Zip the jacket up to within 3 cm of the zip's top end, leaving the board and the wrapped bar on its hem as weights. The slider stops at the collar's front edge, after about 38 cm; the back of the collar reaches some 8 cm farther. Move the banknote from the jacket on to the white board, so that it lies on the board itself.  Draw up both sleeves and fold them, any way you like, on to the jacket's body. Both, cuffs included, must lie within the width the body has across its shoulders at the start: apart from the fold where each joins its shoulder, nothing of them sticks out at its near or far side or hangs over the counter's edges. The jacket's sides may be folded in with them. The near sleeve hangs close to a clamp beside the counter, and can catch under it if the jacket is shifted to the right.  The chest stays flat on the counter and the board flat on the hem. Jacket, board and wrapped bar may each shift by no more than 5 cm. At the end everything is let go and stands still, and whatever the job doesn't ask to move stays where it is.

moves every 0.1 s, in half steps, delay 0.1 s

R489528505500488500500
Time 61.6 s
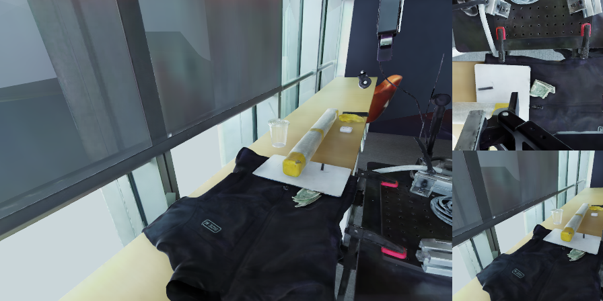C524 R578513368508600498446503416089e672426306

R479556512499476503500
R474566512499470503500
R471580517498464501500
R468586521498460501500
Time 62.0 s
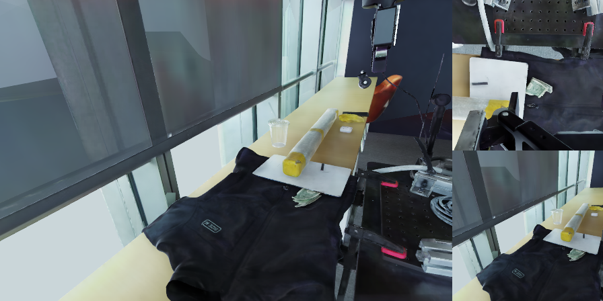C524 R575521369507600498455502411089e669425308

R471576522498462501500
R471580522499460503500
R469582523501458502500
R471574522501462502500
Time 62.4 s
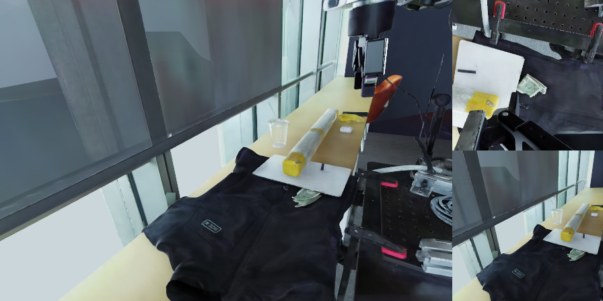C524 R571533371506600499472501404089e662423314

R470578520501462502500
R467582522499460503500
R471574522499462503500
R469580523501460502500
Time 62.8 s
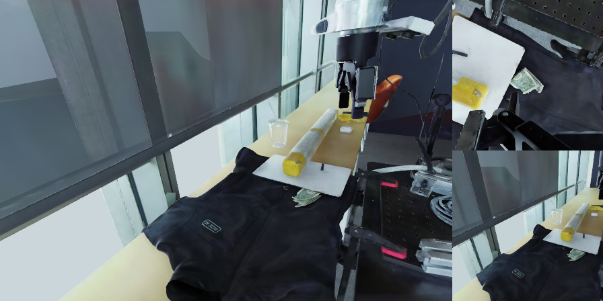C524 R566544373505600499489500401089e654422319

R468584524501458502500
R469576523501462502500
R468580521500460500500
R466584525499458503500
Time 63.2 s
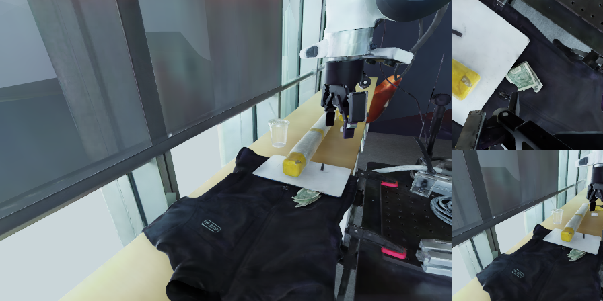C524 R562556375504600500507500400089e644423325

R465574523499462503500
R460578527499462503500
R456580527499460503500
R456572524499464503500
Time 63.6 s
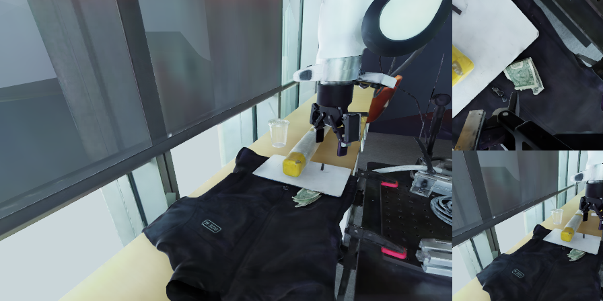C524 R559566377503600501523500403089e635424330

R456578524497462502500
R455578523497462502500
R455574523498464504500
R463554520499474503500
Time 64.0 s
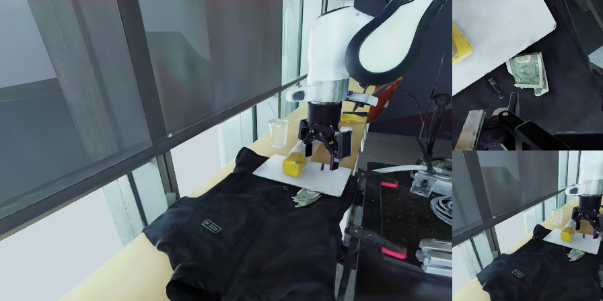C524 R555578380503600501542500409089e623429336

R465546516498478504500
R468538514498480504500
R470532513498482504500
R473530513498484504500
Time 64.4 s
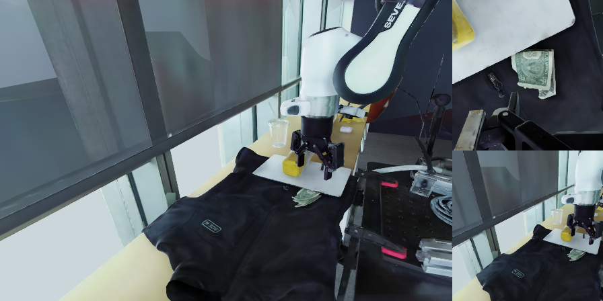C524 R552585381502600501550500413089e616432339

R474526512498486504500
R476522511498488504500
R479520512498488504500
R481518511499490503500
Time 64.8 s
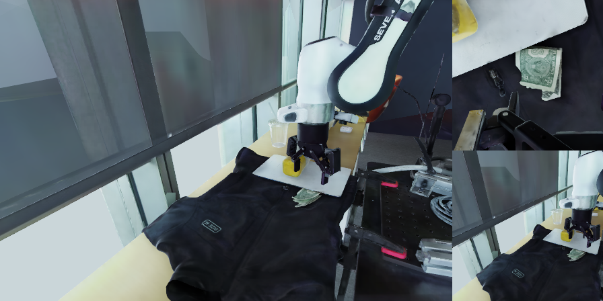C524 R551588382502600501555499417089e613435342

R481518511499490503500
R481514508499492503500
R483508507499494503500
R486504507499494503500
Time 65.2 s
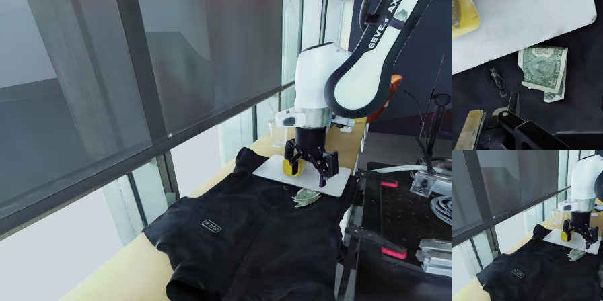C524 R550591382502600501558499419089e611436343

R487500509
R488498508
R488498508
R490500507
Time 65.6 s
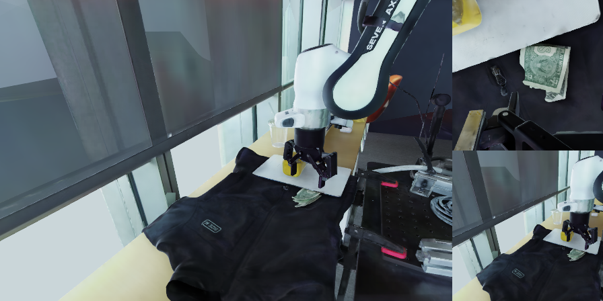C524 R549591383502600501559500419089e610437343

R493500504
hold
hold
hold
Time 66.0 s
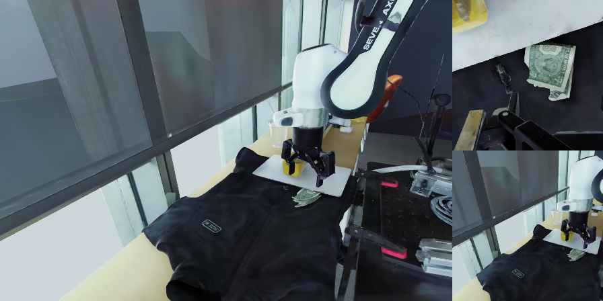C524 R548591383501600501560500420089e610437344

hold
hold
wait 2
R508528504500502500500
R512552511
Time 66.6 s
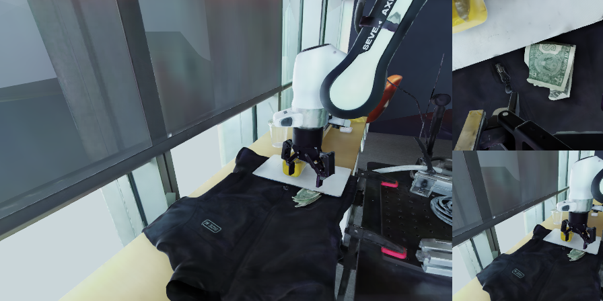C524 R548591383501600500560500420089e610438344

R515558512
R516564513500502500495
R511558512500502500495
R506550513
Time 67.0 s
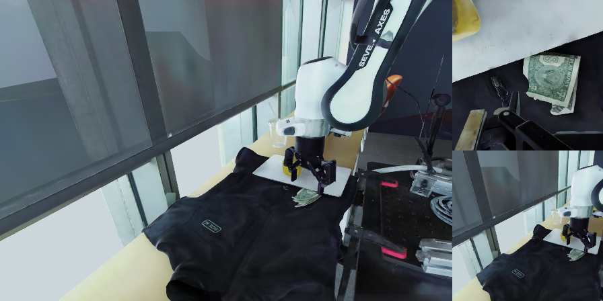C524 R550600385501600501559500419083e606442348

R502542511
R501536509
R500524507
R498520504
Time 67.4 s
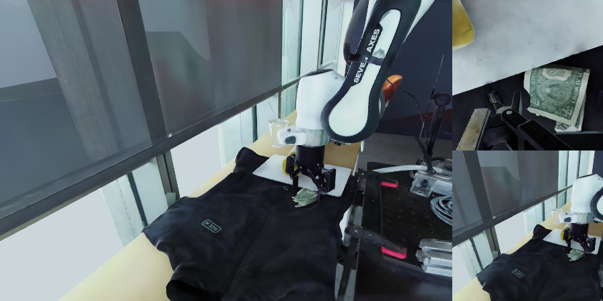C524 R551605386501600501558500419083e603445350

R498518501
R498514501
R498516501
R498518501
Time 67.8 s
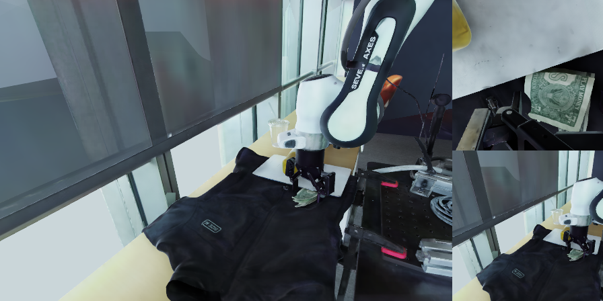C524 R551608386501600501558500419083e602447352

R498518501
R498514501500502500460
R498508501500502500460
R498504501500502500460
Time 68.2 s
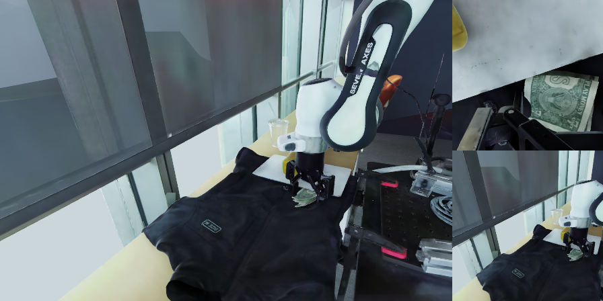C524 R551610386501600500558500419070e601448352

R498502501500502500460
R498500501500500500460
R500502500500500500460
R500502500500500500460
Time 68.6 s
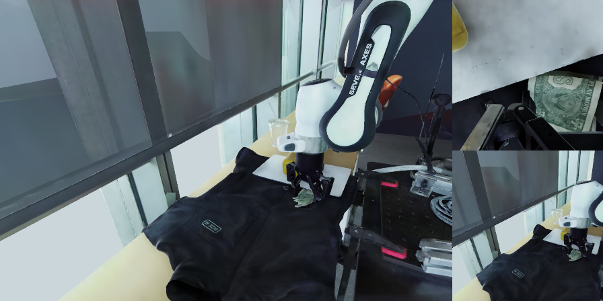C524 R551610386500600501558500419066e601448352

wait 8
R501476497
R501452494
R502428492
R502406489
R521402491499494498490
R540404495498488497490
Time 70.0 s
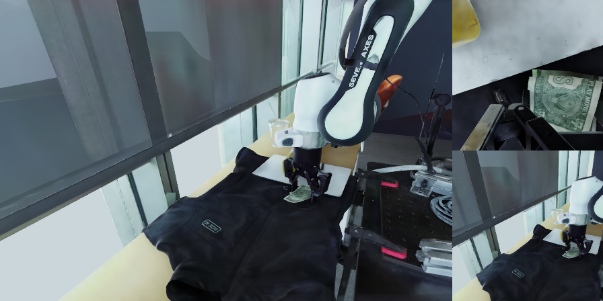C524 R548603387499600501559501419066e604445351

R570426508498474497490
R592446523499462496490
R607462535499452496490
R610470540499448496490
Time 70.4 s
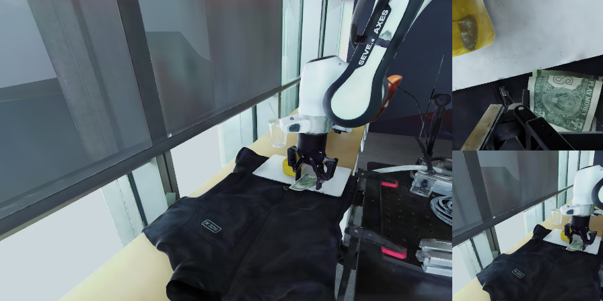C524 R554597390499600501567501426066e610440351

R599482545499460498490
R585488549500472500490
R559488531500482500490
R545498528502488499490
